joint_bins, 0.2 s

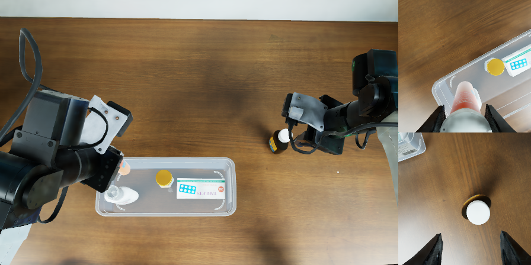R joints -5 101 92 -78 -22 -78, 346 -217 177, 9 36 -93, 96 -27 -2, 46. L joints -16 76 84 -76 4 11, 271 165 253, 34 -16 -93, -44 -90 0, 33. Camera 152 -1 790, 29 1 -96, 2 -100 0

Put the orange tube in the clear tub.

125 131 127 130 130 127 113 125 127 122 132 127 127 54
